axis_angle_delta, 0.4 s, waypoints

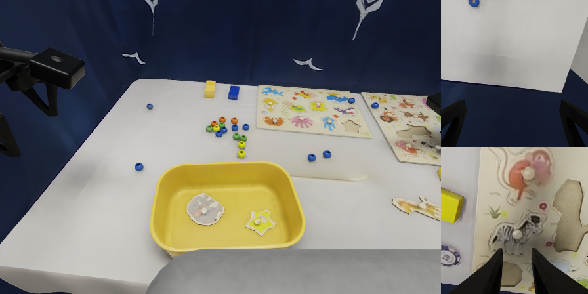R 426 -460 56, 0 0 -100, 100 8 0, 28. L 304 341 179, -4 0 -100, -100 -1 4, 90. Base. Camera 61 61 390, 70 0 -72, 0 -100 0

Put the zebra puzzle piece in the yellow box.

right position: -0.2 -0.2 -0.7; rotation: 0.31 0.75 -0.59 0.5; gripper: 3.0
left position: 0.0 0.0 0.0; rotation: 0.74 -0.56 0.39 0.1
base: 0.0 0.0 0.0
